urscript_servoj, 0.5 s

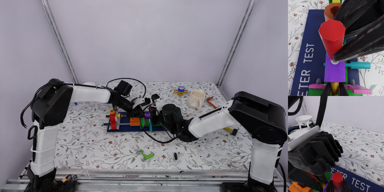R joints 56 110 51 43 23 7, 340 -16 137, 82 51 -24, 53 -85 -1, 10. L joints -35 120 83 -20 35 42, 347 29 84, 3 -73 -69, -100 -3 -1, 9. Camera -173 6 660, 77 2 -64, 1 -100 -2
servoj([0.9689, 1.9166, 0.8846, 0.7582, 0.3958, 0.1283]) # right
rq_move(227) # right
servoj([-0.6174, 2.0948, 1.4438, -0.3486, 0.6133, 0.7287]) # left
rq_move(230) # left

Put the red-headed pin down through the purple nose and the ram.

servoj([0.9685, 1.9425, 0.8726, 0.7821, 0.3868, 0.1276]) # right
rq_move(255) # right
rq_move(255) # left
